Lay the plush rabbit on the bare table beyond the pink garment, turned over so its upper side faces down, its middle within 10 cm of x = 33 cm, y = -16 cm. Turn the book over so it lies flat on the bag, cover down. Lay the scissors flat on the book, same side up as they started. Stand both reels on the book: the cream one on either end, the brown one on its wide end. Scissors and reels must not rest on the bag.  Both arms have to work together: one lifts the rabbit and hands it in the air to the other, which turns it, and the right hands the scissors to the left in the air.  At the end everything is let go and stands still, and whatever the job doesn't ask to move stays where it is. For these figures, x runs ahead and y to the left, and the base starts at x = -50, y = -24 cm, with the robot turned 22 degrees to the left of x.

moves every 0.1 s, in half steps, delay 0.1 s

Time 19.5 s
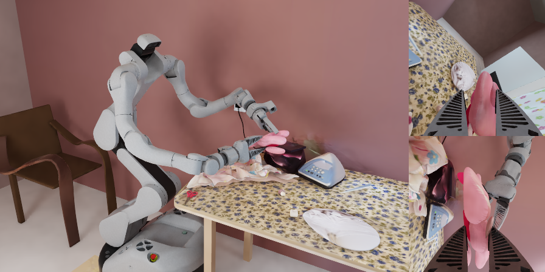C520 R570654660578492562484402508048e431646632 L589650664542535416462423449069e493641788 E500539

L497496508
L493492517
L486486531
L478482537
R497504495511500510500 L478484542
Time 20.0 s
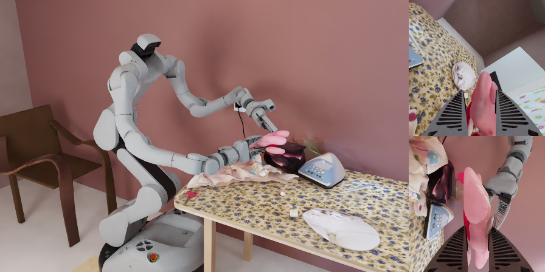C520 R570654660578492562484402508048e431647633 L588648668542535416462423449069e492641790 E500539

R492506488523502520500 L480486543
R486504480538504533500 L496496548509500500500
R481510478548504541500 L512508552517500499500
R478514482552504544500 L532512549521500497500
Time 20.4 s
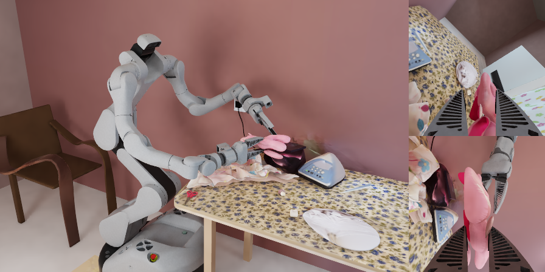C520 R568655655582495558507402482048e429648635 L586647678541540418462426445069e491638796 E500539

R480516481551504547500 L546520545521498499500
R482516475551504547500 L549522543521498499500e547442529
R482516471550506545500 L547520544521500499500e547436529
R481518469552508544500 L555518549523498498500
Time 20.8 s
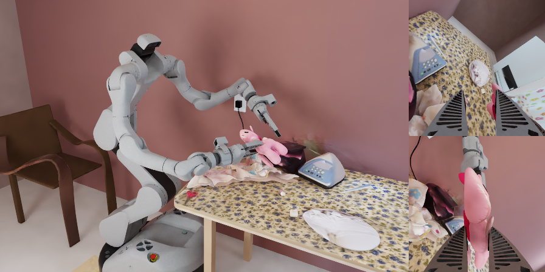C520 R565658651584502555536423447047e422652640 L595653687542552426462436433069e499629800 E500539

R482520471552510544500 L553518546523498498500
R483524475554512543500 L549518543521498499500
R485524478555514540506 L552518544521498499500e542434509
R484524481556514538500 L553520546523498498500e544428508
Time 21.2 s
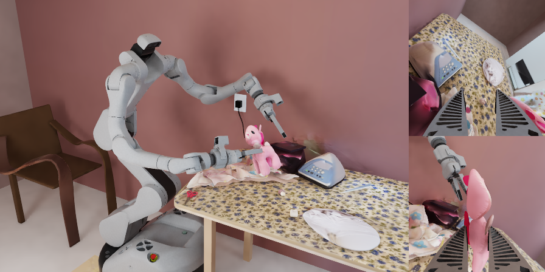C520 R562661646586507550548457423045e415654643 L602659694542563434462446425069e506620801 E500539

R486524480556514538506 L561510553523498498500
R486524480556516540500 L558510548521498499500
R486522480556516540506 L557510546521498497500
R486524480556516538500 L552514544521498497500e533444486
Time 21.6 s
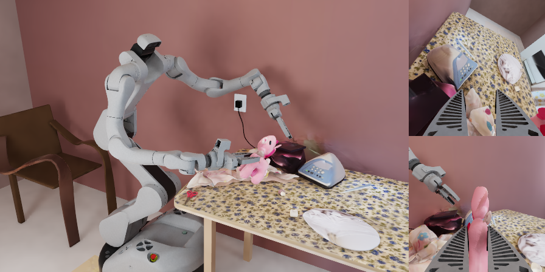C520 R559667641589513544543512410041e411655648 L613665705542574447463461416069e515607799 E500539

R488522479556516538506 L551514542521498499500e535438485
R489524481556516538500e520500510 L562504550522496496500
R491522482555518536500 L559504545522498496500
R494526483556520533506 L551512538521500497500
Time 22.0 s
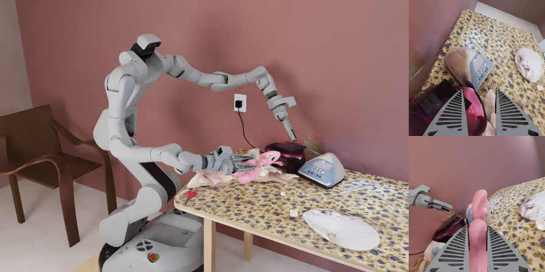C520 R556674636589522540522557421039e415655652 L623671715543582462464477410069e522598794 E500539

R498530490558522530500 L550512536519500498500
R500536496558524530500 L550512536520500499500e533442458
R502536499558524530500 L552510535521500499500e534438451
R504534503559524527500 L559492536517496494500
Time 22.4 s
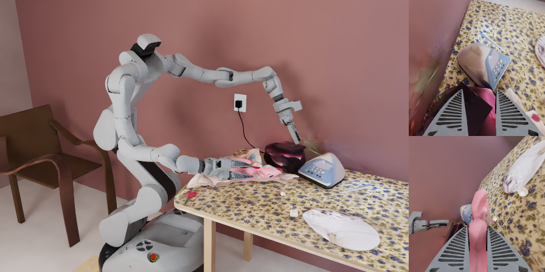C520 R554682632590527534496583445039e424654659 L630678722541587474463490408069e527591787 E500539

R506532508559524525500e552482526 L549496523514498496500
R507530510559524525500e529488510 L531502514511500499500
R498548490562528533500 L521494503
R496552491563528534500 L513494498
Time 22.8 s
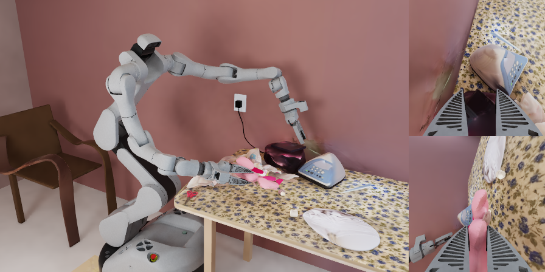C520 R554689632590531530474595481039e434651664 L637679728543589483464499407069e531584778 E500539

R497546499564526532500 L506496499
R502530508550518521500 L504498498
R508512516535510512500e498500510 L504498498e501484497
R510498506513506505500e478512504 L504498498e501484497
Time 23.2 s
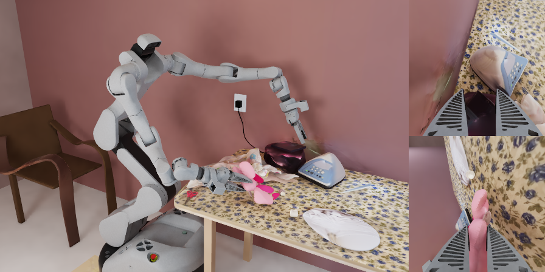C520 R555694633589535530459589519039e441647667 L637680728542589483463500407069e532582777 E500539

R490520489503504505500 L512484501
R495510494
R497506495 L496508500
R498502496 L496506500
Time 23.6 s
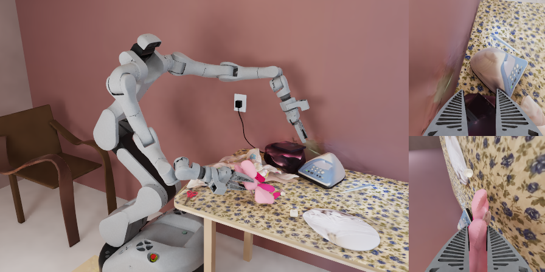C520 R554697632589536529457588520039e439648667 L638679728543589483464500407069e532581777 E500539

R500502496
R500502496
R498502496
hold
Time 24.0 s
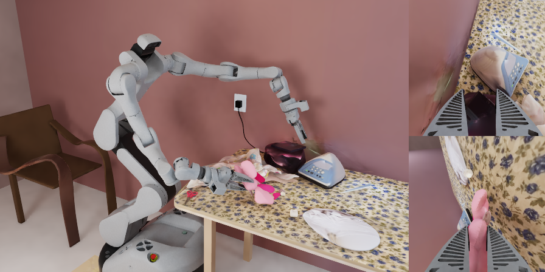C520 R553697631589536529457588520039e439648667 L638679728543589483464500407069e532581777 E500539

hold
hold
R499502494492500497500 L498516496
R497504488484500494500 L496532497
R492508484473498491500 L490558498
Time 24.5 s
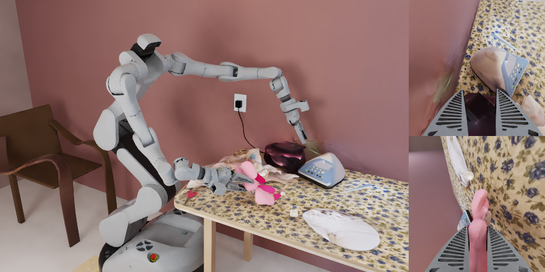C520 R554697629590536526459590516039e436649666 L639681728544588483464500407069e532582777 E500539

R488512479467496487500e419534483 L489570496
R483516475464498486500e400536477 L491564500
R470534461462500489500 L495552504
R475530466464500489500 L499536507
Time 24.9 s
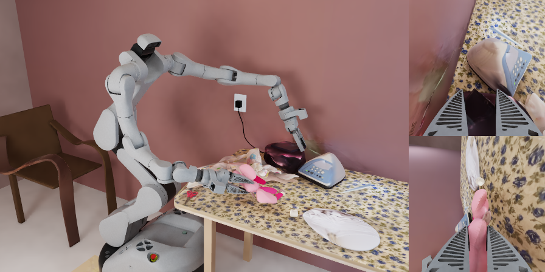C520 R553698626593532520469595495039e425654664 L637690726543588482464499407069e532586776 E500539

R482526471468498489500 L499524507
R488528484481498493500 L495514509
R493532494493500499500 L492510511
R495524504 L485504510
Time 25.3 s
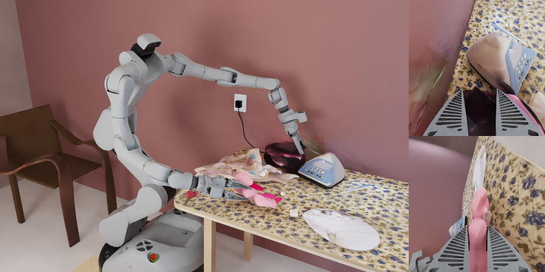C520 R551702620595529515475594477039e416656661 L637694727544588483464500407069e531588776 E500539

R496516506 L476504509503500501500
R498510505501500502529 L469508515
R498506505501500502529 L465508515
R499502507500498500516 L462508518
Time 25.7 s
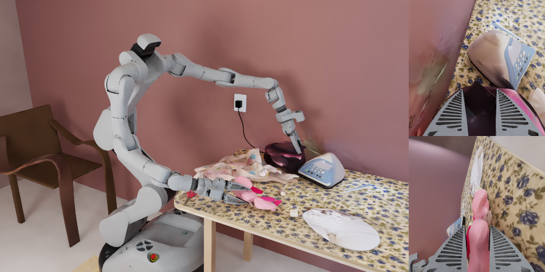C520 R551705620595529514474594477064e416656661 L633693729544588483464500407069e529590782 E500539

R501500506 L462510518502500504500e487502533
R501502506 L462512518e490498529
R500502504 L466508521
R487496500 L466508521502502504500
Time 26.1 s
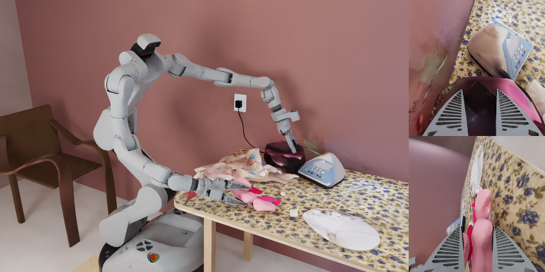C520 R550705621595529515475594477066e415656661 L627693731543589483464500407070e527591789 E500539

R472490498 L465508519
R450480493 L464508517
R436474491 L464510517
R455486495 L477510513
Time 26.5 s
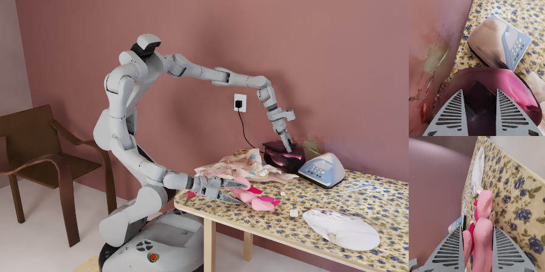C520 R544702620595529515475594477066e411656662 L621693733542589483464500407070e524591794 E500539

R468474498489492505500 L476510514504500503500
R464450495477484507500 L469508515
R475458494482488504500e468500469 L475508512
R478460495480488505500e468498460 L481508511
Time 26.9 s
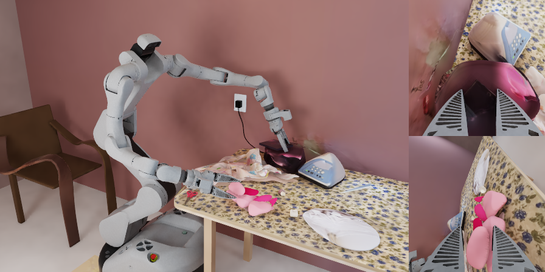C520 R537695619593533518474591466066e406657659 L617694735542589484464501407070e522591798 E500539

R473450495473482508500 L480508509
R472440498471478509500 L487498506
R480444494474482506500 L493488503499500498500
R487454495479486503500e469486439 L498484501
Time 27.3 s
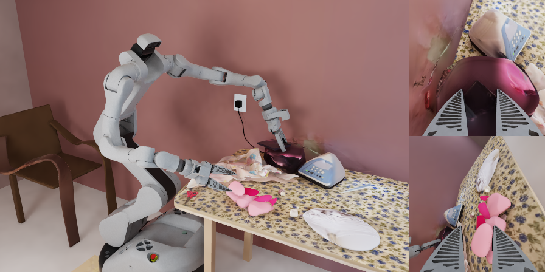C520 R532686619588542522474581448066e402656650 L614693736542589484464501407070e520591801 E500539

R489462496484488503500e463484436 L501472502497500493500
R482474491483490506500 L502454499495500489500
R489482496490494502500 L500468504498500492500
R497490499e472486469 L500486504500500496500
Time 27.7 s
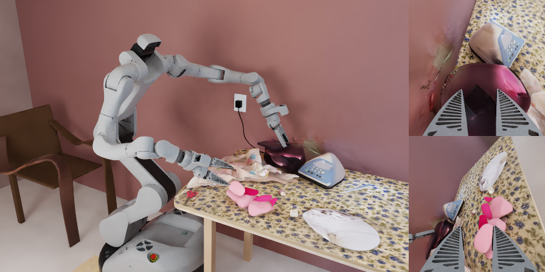C520 R530679618585547524476574437066e397653641 L615686736547587482464500407070e517589805 E500539

R501494497e465484468 L498492501
R496502497 L500492500498500496500
L500490500
R500500504e481490483 L498494501
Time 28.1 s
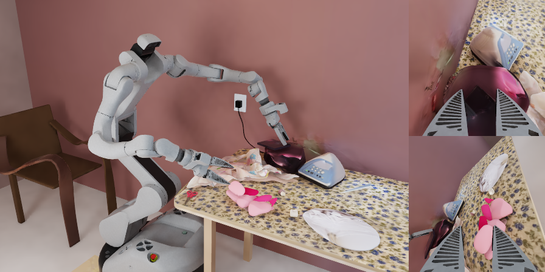C520 R530678618585548524477573436066e393651636 L615684736549585482464501407070e516588806 E500539

Re479488479
R496502497 Le496510502
Le496510502
L495512503
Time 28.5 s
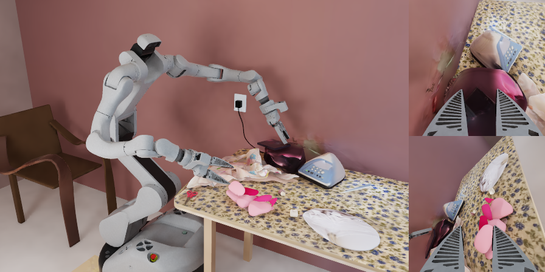C520 R529678618585547524477574436066e392650635 L615682735549585481464500407070e516588807 E500539

L503504505
L504498505
L504498503
hold
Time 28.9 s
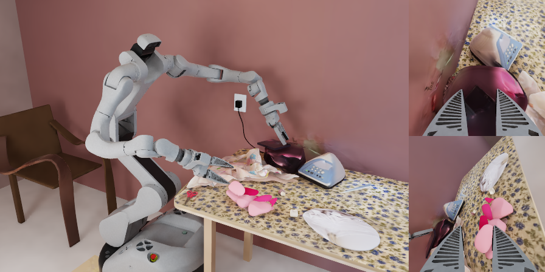C520 R529678618585547524477574436066e391650635 L615683736549585481464500407070e516589807 E500539

hold
hold
hold
R493502508490490502500 L488500508507506492500
R485502514480480505500 L476498514516510483500
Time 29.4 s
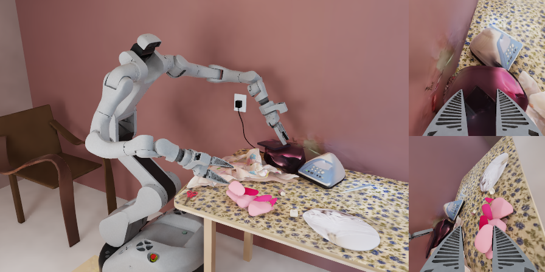C520 R529678618584548525478573436066e391649633 L615683736550585482463502407070e515589808 E500539

R471504518463466506496 L453498518526520472493
R463504524452456507500e475436406 L442498523534526464493
R459504526449452509494e477420396 L431502526538528464493
R457506516447452510500 L426506526539528466500e461492530
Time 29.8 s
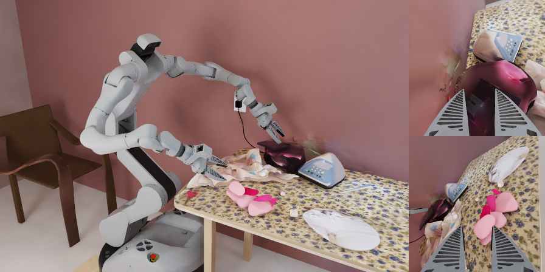C520 R522679626573560533498550414060e388640619 L606681742569572492454535418061e508586815 E500539

R459504515449450509500 L425506525537528467493e466496523
R457506516449448509500 L411524527538528469495
R453512513453448509500e512402423 L417518526537528467494
R451518508456446510500e519406433 L418516523538528469500
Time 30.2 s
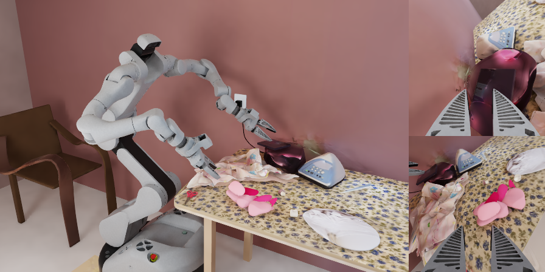C520 R513682632557574535526525407059e388626605 L597678747584553495455565439053e502585819 E500539

R452524496457444512495 L406534530540526472493
R454522497461444512495 L410528530539526470495
R461516492462444509500 L405538534540526472494
R463516496465444510500 L401548543541524474500
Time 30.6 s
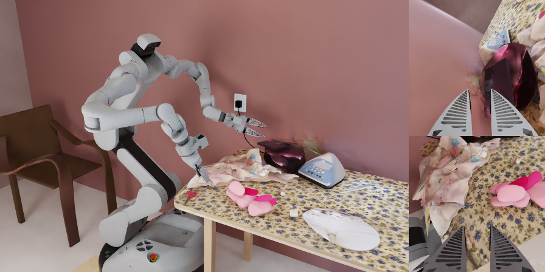C520 R498692637532589533561507421054e394613596 L585675751595528488469590468043e494593823 E500539

R463518502467444509500 L416534542540522472493
R468516507467442509500 L424530541541522469495
R472514507471448509500 L456554532527516478500
R486508507474454506500 L482582528514506491500
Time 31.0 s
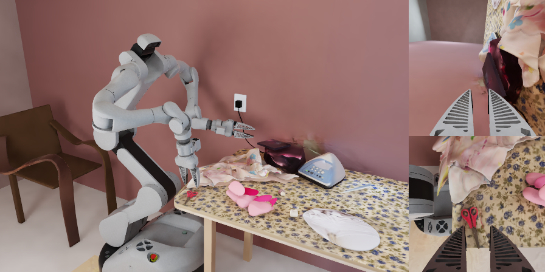C520 R485701639509598520588502452054e402613594 L570680758597511477489599499035e483604827 E500539

R495504504483468501500 L510560513505502496500e453562498
R506496504490480498500 L518546505e453552498
R507498497493492499500 L499548512
R511494499e517480490 L500530504
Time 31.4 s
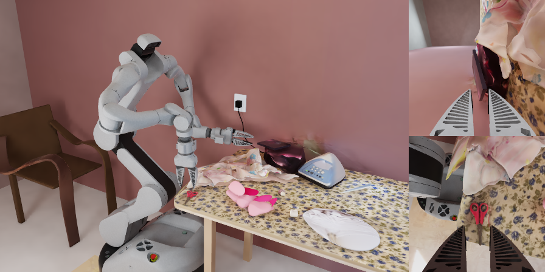C520 R481703640502599511596501471054e407613594 L571692761596508475492600504035e475614826 E500539

R512494497e511478490 L503510496
R523486487497500495500 L500502496e483510501
R514494491 L500502496e483508501
R509496496 L494510501
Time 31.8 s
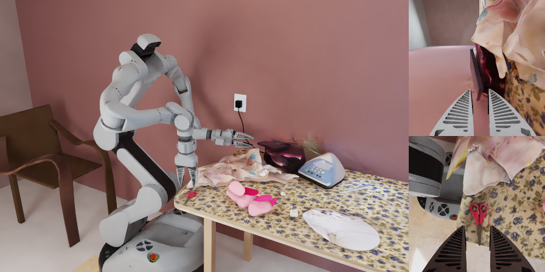C520 R481703640502599510596501472054e409611593 L571693761597508475493600504035e473617826 E500539

R505498497 L497504499
R504498498
R504500498
hold
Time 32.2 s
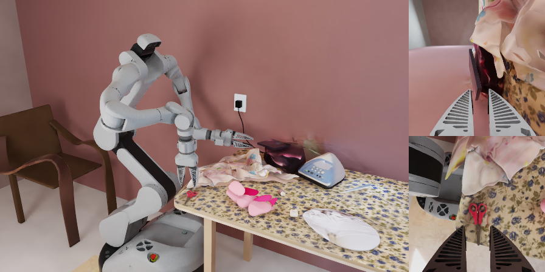C520 R482702640503599510596500472054e410611593 L571694761597509475492600504035e472617826 E500539

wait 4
R501516502 L513502496
R504530505 L527502492
R501550511 L541502489499498498500e493524490
R500562513503496501500 L551502487e491528486
R495556513e505512506 L546504489
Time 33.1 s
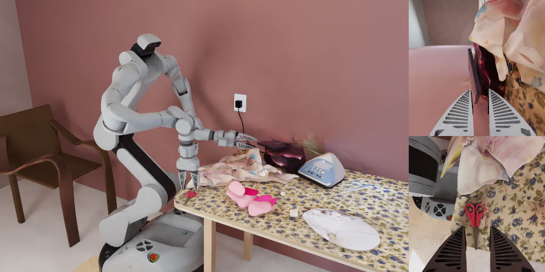C520 R484709640503599510596499472054e410614594 L577695759597509476491600503035e472619825 E500539

R495546509e506508504 L540500492
R503526505 L528498493
R499518507 L518498496
R494510510501500502495 L507500497502500499465
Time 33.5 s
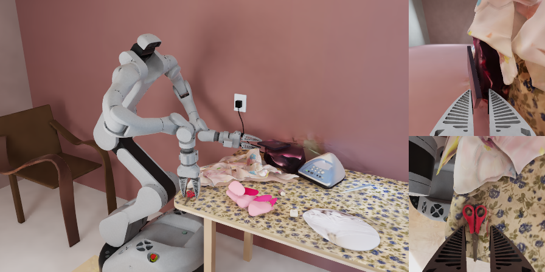C520 R484718641504599510596499473054e411616595 L584695758597509476492600502035e473622823 E500539

R493504508501500502495 L504500498502500499465e491506500
R495504507500500500492 L502500499502500499488e491504500
R496502506500500500492 L497508504501500502491
R498502505502498499492 L497508504501500502491
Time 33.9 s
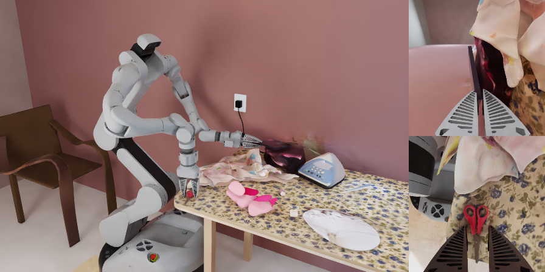C520 R483718641503599510596500472045e411616595 L585694757597508476493600502010e473623823 E500539

R495500504500498500492 L497508504501500502491
R495500503501500502492 L497508504
R496502502501500502492 L497506504
R497500504501500502492 L499506503
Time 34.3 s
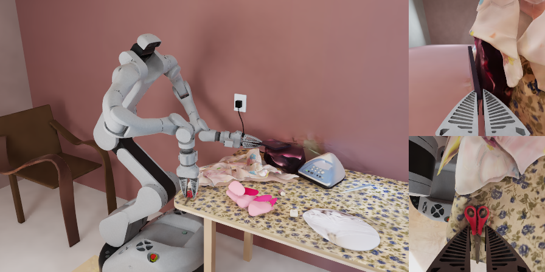C520 R483718641503599510596500473031e411616595 L584694757597508476493600502010e473623823 E500539

R499500503500500500492 L499506503
R498500501500500500492 L499506503
R498500501502500499495 L499506503
R498500501500500500506 L499506503
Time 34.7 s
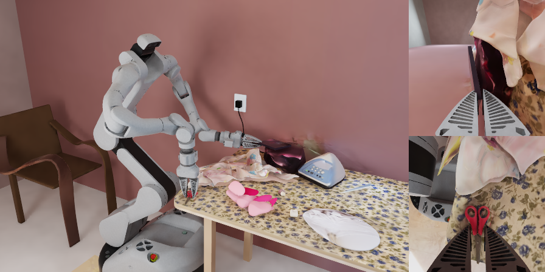C520 R483718641503599510596500473030e411616595 L584694757597508476493600502010e473623823 E500539

R497486504 L498496501
R497470504 L497486499
R502448499 L495470498
R505432496 L494458496
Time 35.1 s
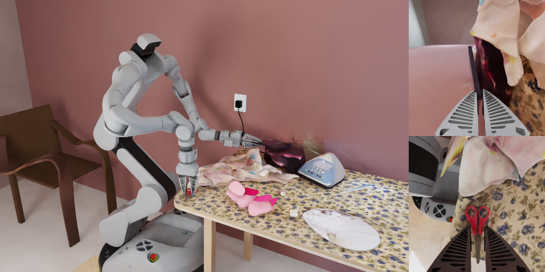C520 R482713642502599510596500473030e411614594 L584693758597510476491600503010e472620824 E500539

R505440496e507462483 L494448492
R503454496e508464485 L495446489e490476516
R510470493 L496454491e491482513
R506488495 L493464490
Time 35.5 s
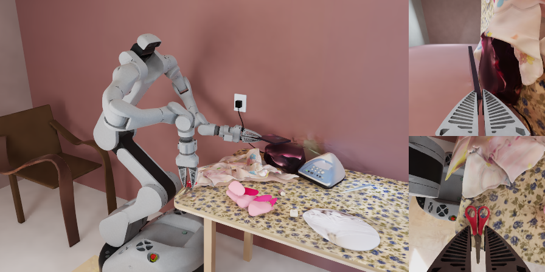C520 R483704642503599510596500473030e413609592 L583686757597510477491600503010e472616827 E500539

L498476492
R494502501 L502484495
R494502501 L503486496
R495500503 L503486496
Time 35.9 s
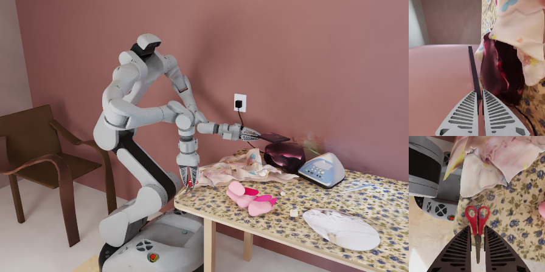C520 R483703641503600509596499473030e413609592 L582684757597510476490599503010e471615828 E500539

L504486494
L504484494
L505486496
L504492498
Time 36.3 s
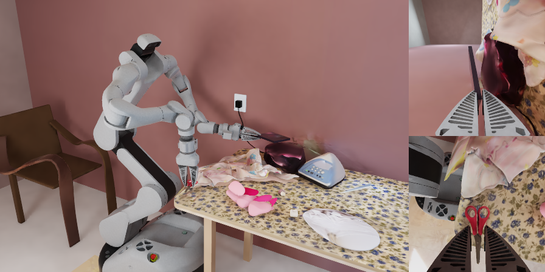C520 R483703642503599510596500473030e413608592 L582683756597509476491600503010e471615828 E500539

hold
hold
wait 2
R504484500 L498496496487500504491
R508468503 L497492493473500508491
